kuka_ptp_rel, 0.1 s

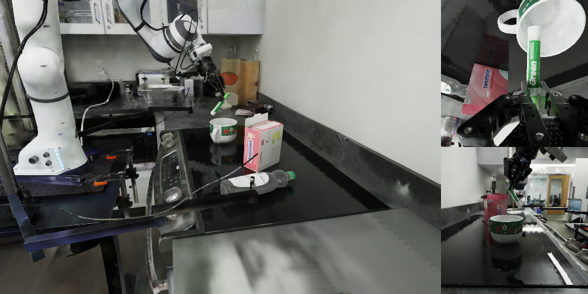R joints 15 6 1 -129 -51 145 94, 592 99 203, 42 -34 -84, 62 78 -1, 17. Camera 371 -952 423, 18 91 -38, 98 -20 0

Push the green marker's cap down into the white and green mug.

PTP_REL {A1 0.17, A2 0.89, A3 -0.10, A4 1.20, A5 0.44, A6 -0.23, A7 -0.33}
GRIP(0.0)
